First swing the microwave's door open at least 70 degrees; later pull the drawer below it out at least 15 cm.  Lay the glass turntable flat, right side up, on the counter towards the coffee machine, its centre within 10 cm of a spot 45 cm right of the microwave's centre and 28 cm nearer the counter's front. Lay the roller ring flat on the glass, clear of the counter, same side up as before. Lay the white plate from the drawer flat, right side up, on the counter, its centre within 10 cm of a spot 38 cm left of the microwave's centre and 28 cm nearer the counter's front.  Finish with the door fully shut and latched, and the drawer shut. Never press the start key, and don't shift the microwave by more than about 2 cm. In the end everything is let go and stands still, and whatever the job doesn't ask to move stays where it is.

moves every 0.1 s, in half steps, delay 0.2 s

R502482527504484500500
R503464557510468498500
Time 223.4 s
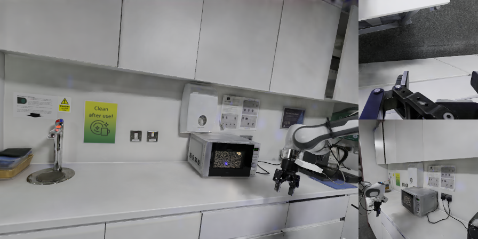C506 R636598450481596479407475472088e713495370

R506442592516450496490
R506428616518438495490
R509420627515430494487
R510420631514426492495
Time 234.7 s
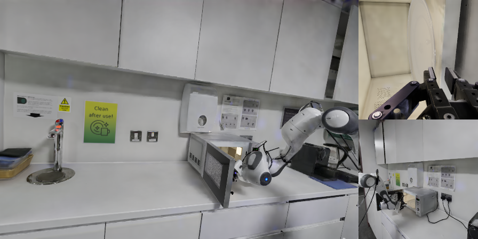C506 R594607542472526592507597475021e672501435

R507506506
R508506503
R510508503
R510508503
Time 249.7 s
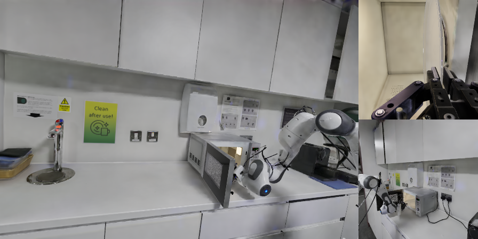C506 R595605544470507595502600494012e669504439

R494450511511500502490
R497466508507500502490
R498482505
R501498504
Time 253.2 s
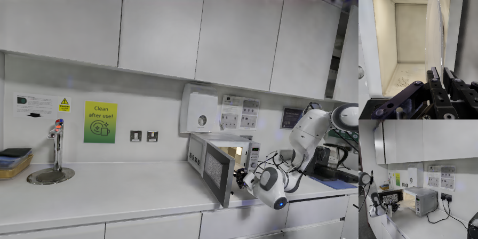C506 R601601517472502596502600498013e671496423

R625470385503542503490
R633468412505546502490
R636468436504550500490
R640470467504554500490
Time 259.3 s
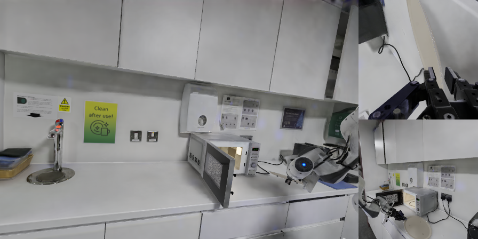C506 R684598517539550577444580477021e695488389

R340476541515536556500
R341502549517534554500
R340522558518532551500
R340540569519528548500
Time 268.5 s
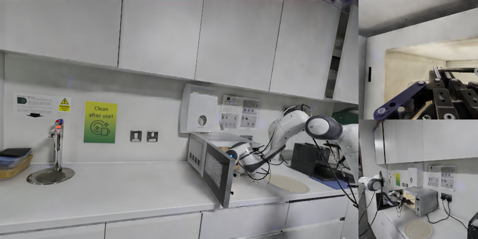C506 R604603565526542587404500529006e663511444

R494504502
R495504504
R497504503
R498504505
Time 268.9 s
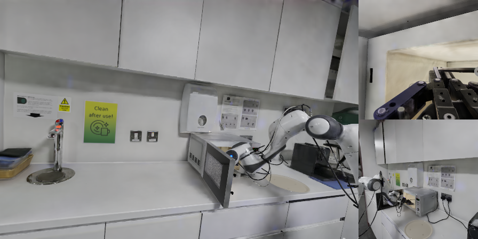C506 R605603564526542587404500529006e663511444

R498502505
R498502505
R498502505
R495502504
R495500504
R495500504
R497498503
hold
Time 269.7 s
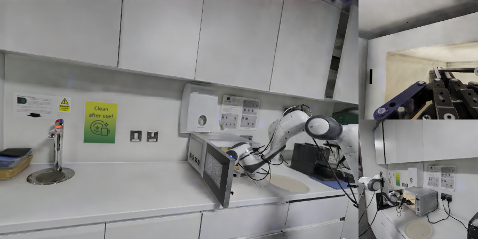C506 R604604564526542587404500529006e663511444

hold
hold
hold
hold
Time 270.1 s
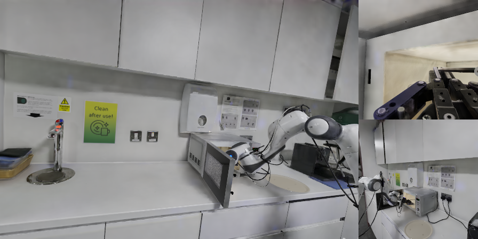C506 R604604565526542587404500529006e663511444

R514500471
R530498443500498500494
R549496406
R566486378500494500494
R577476361502494499494
R585470353502494499494
R598468355
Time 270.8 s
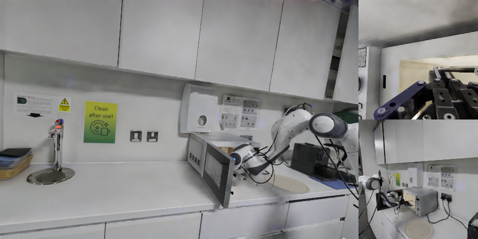C506 R608606555526543586404500529006e665507440

R608468359504498500494
R630466370504502500494
R643464378503508501494
R659462389503512501494
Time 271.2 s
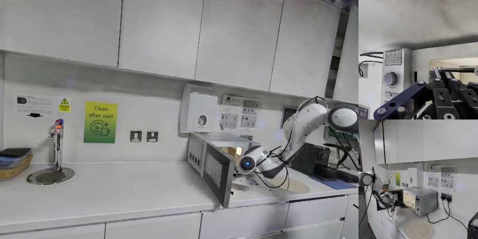C506 R619604538526543586404501528006e672498427

R672462395503514501494
R679466409501518504494
R680472417500518504494
R679480437498520507494
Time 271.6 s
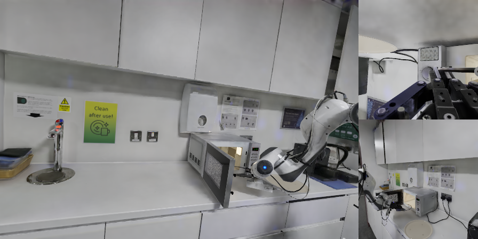C506 R639601525532541585406502534006e681491413

R675488453498520507494
R672496478498518507494
R668502497498516507494
R661512510497514510494
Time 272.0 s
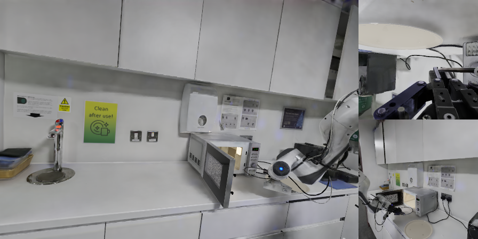C506 R666598519542540581411503545006e690488401

R654518515497514510494
R639526521497510510494
R627534524497506508494
R614548529497502508494
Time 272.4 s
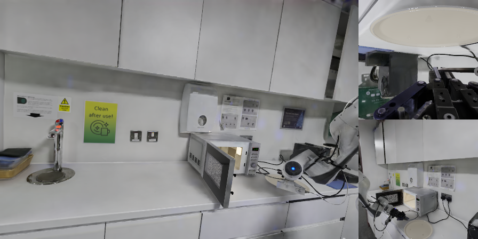C506 R692598522550540577416502554006e694488399

R606556534497500508494
R597560540495498508494
R593562541495498508494
R569560533495498508494
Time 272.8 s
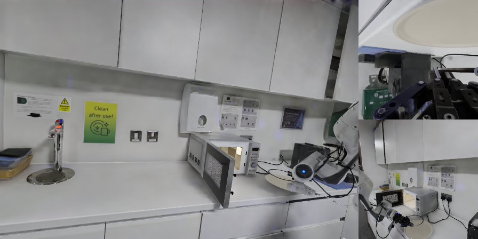C506 R711602526552539576417501556006e696488405

R545558523494498507494
R520554512494496507494
R504552505495496508494
R502546499497498508494
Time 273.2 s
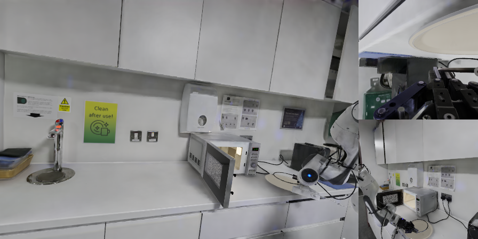C506 R722609531552539576417501556006e696490415

R502542495496498506494
R502530495
R502520495
R503510497
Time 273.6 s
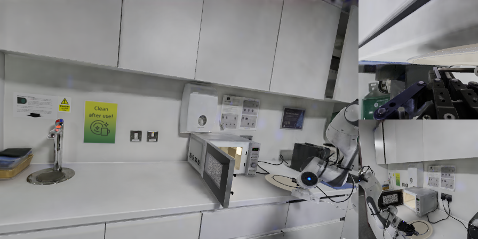C506 R722615532551541576417501556006e695491421

R502506495
R502504495
R502504493
R503504492
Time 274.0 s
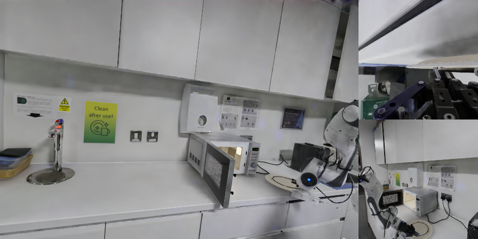C506 R722616532551541576417501555006e695492422

R502504493
R499504492
R495504493
R495502493
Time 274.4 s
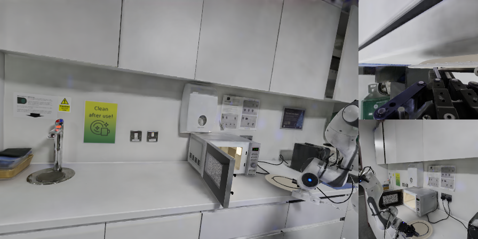C506 R723616532551541576417500555006e695492422

R494500496
R497498497
R497496499
R500496500
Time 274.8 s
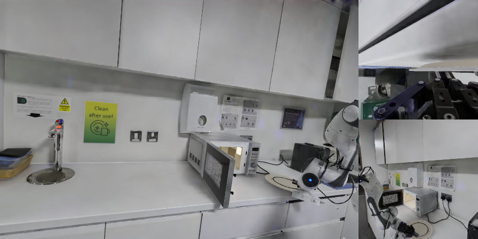C506 R722617532550542576416500555006e695492422

R500496500
R500496500
R500496500
R500496500
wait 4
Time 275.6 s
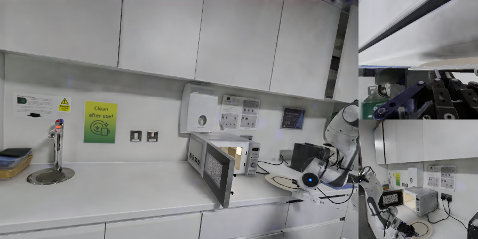C506 R722617532550542576416500555006e695492422

hold
R500500500500500500518
R500500500500500500518
R500500500500500500517
R500500500500500500508
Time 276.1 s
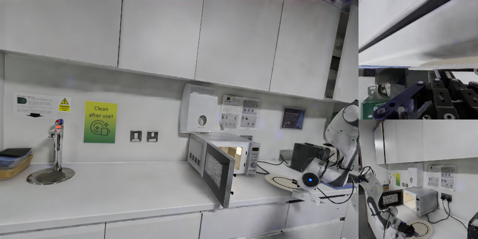C506 R722617532550542576416500555007e695492422

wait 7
R500474500
R500446500
R494424496497502503500
R488412492491506505500
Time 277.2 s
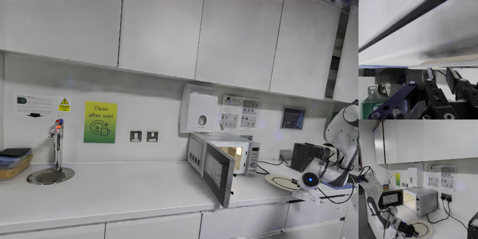C506 R722616532549542576416499555024e695491420

R471418486481510512507
R454428481474512516507
R441438480467514521510
R431444484466514524505
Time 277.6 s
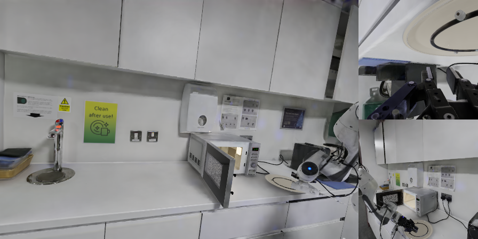C506 R719606531550549572418498558029e697489410

R423456485465514526509
R420468486463514527506
R417484485462514530509
R418498487460516530505
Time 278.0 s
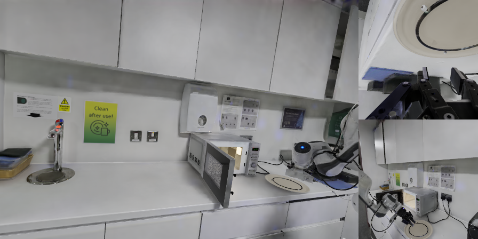C506 R709597528546567558424496565040e699488400

R417516485460520530506
R413528487458522531500
R408546489455522534506
R405560494454524537500
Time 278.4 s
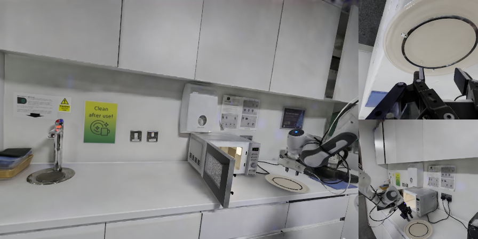C506 R695596525535584542431493572049e699488398

R405570498455524539506
R404572501455524539500
R413568502457522534505
R421560501460518530500
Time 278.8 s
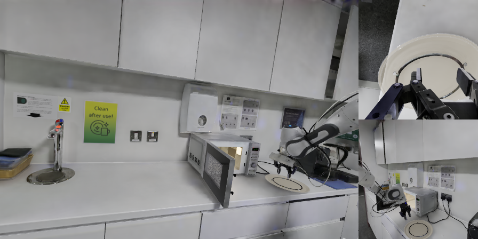C506 R680602523518596523442492581056e697488405

R436550501468514523500
R448540499472510517500
R467528498478506511500
R477520496482502505500
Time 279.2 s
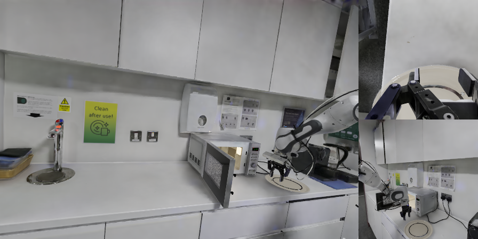C506 R670608523503600508451494587059e692490414

R485514495486500503500
R486514492487500501500
R488514492487500501500
R488514492487500501500
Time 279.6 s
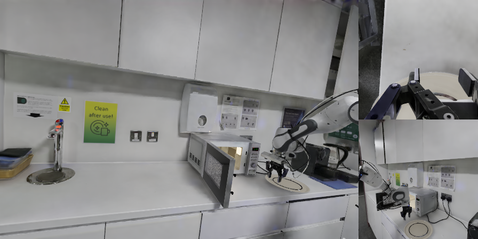C506 R668610523501600505453496588059e691490417

R490512495490500502500
R493510498494500500500
R498506501
hold
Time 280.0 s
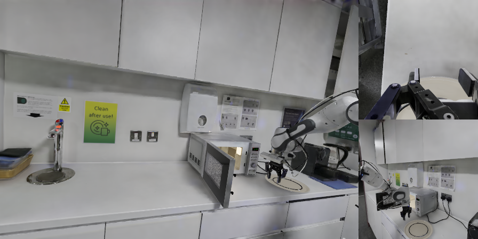C506 R667611522500600501453499588059e690491418

hold
hold
hold
hold
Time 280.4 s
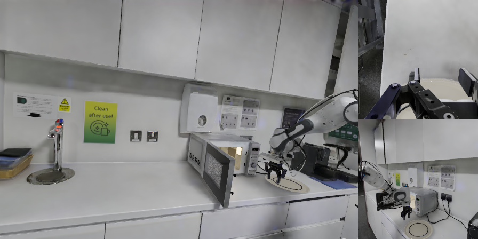C506 R666612523500600500452500588059e689491420

R499498496
R499498496
R499498496
R501498497
hold
R502518495500498500500
R505536490
R505552490500496500500
R506562493
R506560504
R506554510
R513538516
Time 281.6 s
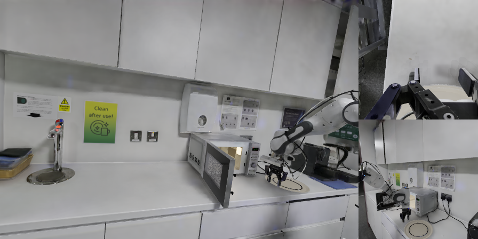C506 R667616520500600498451502587059e689491420

R519526522
R530518527
R536512533
R545512538
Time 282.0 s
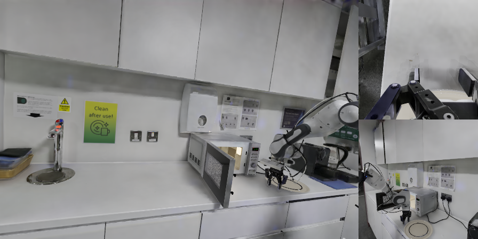C506 R668621520501600498451502587059e688493423

R550512545
R556512549
R560512550
R560512550
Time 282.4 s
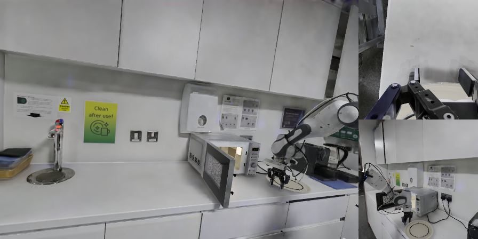C506 R674621523500600498451501587059e688493424

R560514550
R559514548
R559514548
R553514544
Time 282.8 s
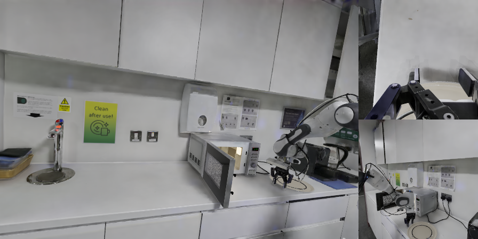C506 R682621528500600499451500587059e689494427

R550512541
R534512532
R521512522
R513510516
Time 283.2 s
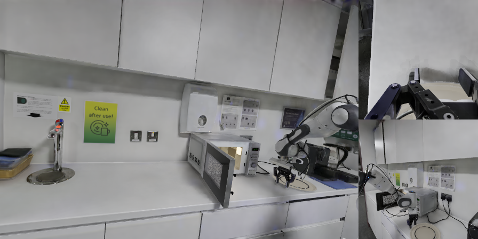C506 R688621532500600500451500587059e689495430

R509510512
R509510512
R509510512
R509510512
R507508508
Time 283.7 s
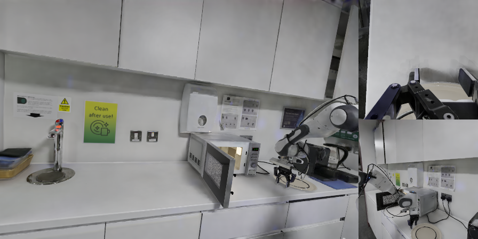C506 R690622533500600500451500587059e689496431

R502504506
hold
R496498500
R495498498
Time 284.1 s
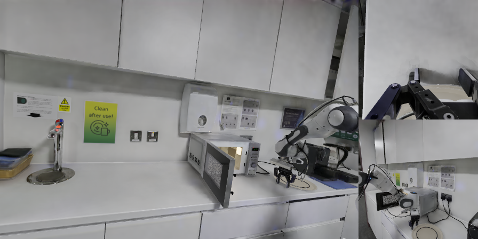C506 R691623535501600500451501587059e689496433

R497498497
R496498495
R499498496
R499498496
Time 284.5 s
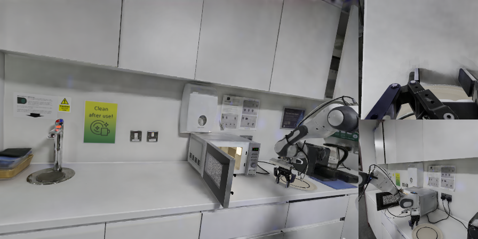C506 R691623535501600500451501587059e689496433

R499498496
R499498496
R499498496
R484482487
R470466479
R451432468501498502500
R438402457
R426382443504488499495
R417376431503480497495
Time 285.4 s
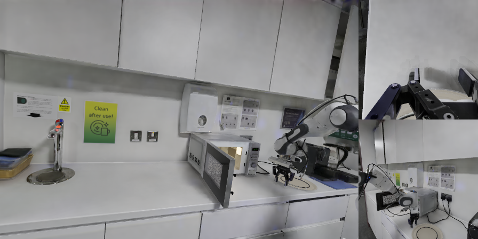C506 R686618534499600499449500586059e689495430

R409378420503468497488
R404384413504460494491
R403388411504454494485
R403392411505450496492
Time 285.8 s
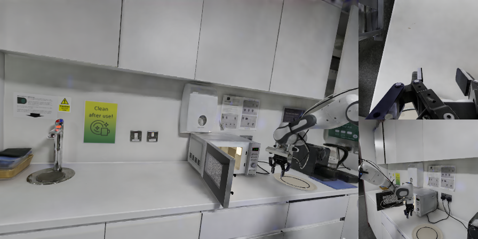C506 R675602527498600499441500581052e692491418

R407392414505448496486
R410394417505448496492
R409394421505448496486
R409392426505446496492
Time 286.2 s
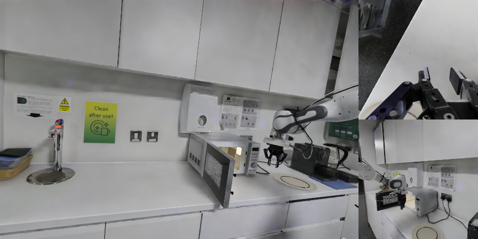C506 R655583513499600500422499562032e695488403

R407390431505446496486
R404390434505446496492
R397398439505450496486
R392406443503452497492
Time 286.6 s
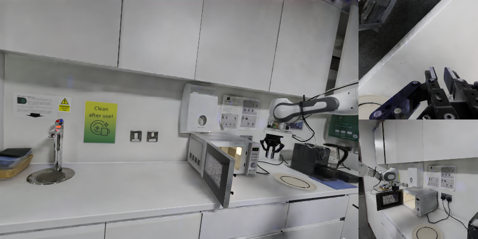C506 R640566500499600501408499538016e698488395

R382424449503454497490
R371438456501456497500
R357458463499460498500
R345474470497464499500
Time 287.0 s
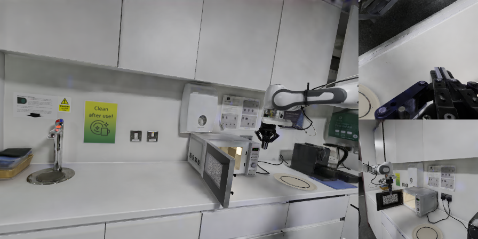C506 R624551489500600504401499514002e698488393

R333492479497468499500
R324504485497470499500
R319510487497472499500
R317512487497472499500
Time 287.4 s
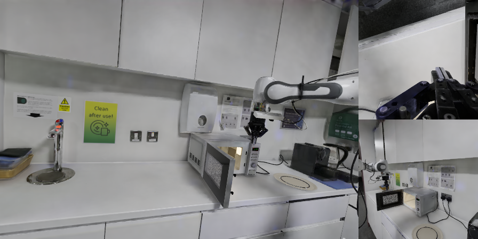C506 R603546481499600505400499495000e692488398

R317512487497474497500
R316512490499474496500
R331520495500476496500
R345530498501480497500
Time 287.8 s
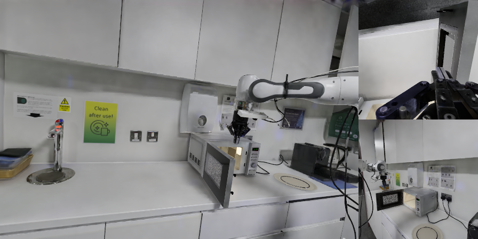C506 R577547475498600503402499480000e679491407

R388560505501486497500
R426582509503492497500
R461592515
R476588516506500500500
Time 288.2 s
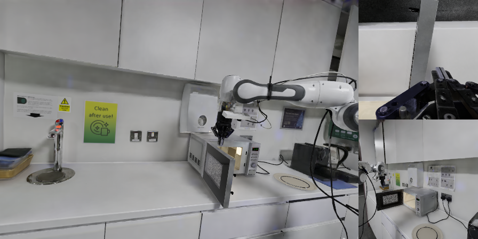C506 R558551472498600501405499469000e666496416

R486574514507500502500
R491560510507500502500
R494540511507502502500
R494526511508502503500
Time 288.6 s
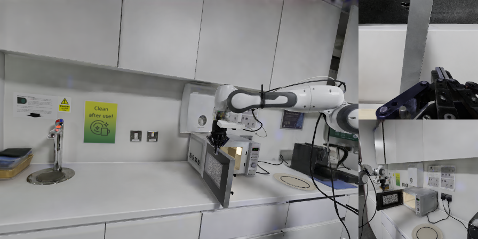C506 R555562472500600500405500468000e663498418

R494518511508502503500
R494514511508502503500
R495512510507502502500
R496512512507502502500
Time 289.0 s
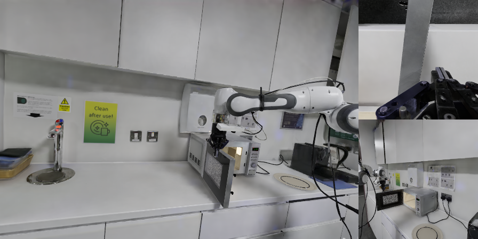C506 R555565472500600500405500468000e663498418

R497510510507502502500
R498508507
R501504502
hold
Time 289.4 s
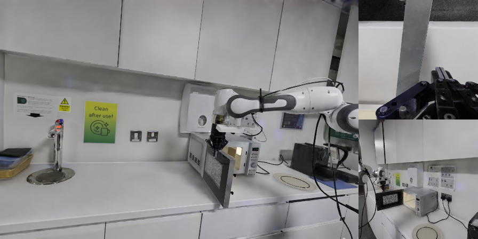C506 R554566473499600502405499468000e663498418

hold
hold
hold
hold
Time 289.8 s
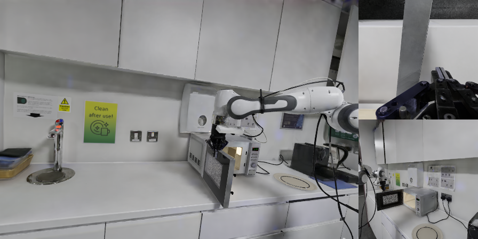C506 R555567473499600503405500468000e663497417

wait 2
R527502498504500500500
R558504495511502500500
R597504495520502501500
R626502492528504500500
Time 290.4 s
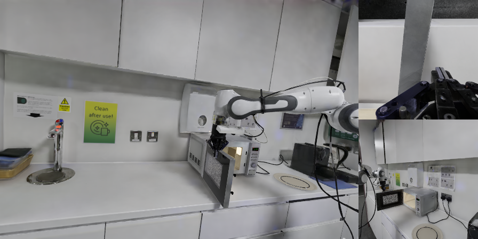C506 R556567473499600504405500469000e665496416

R656500499539502496500
R679502508546500491500
R691504522552492484500
R692506535551488478500
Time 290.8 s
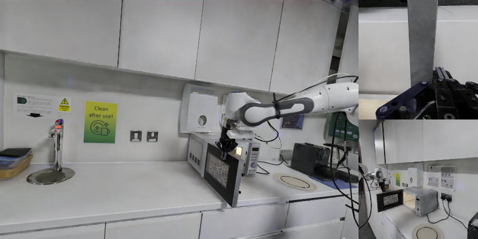C506 R570567475499598519405505470000e676491407

R686506554549480472500
R676506567548472469500
R662506585546462463500
R651506596544454459500
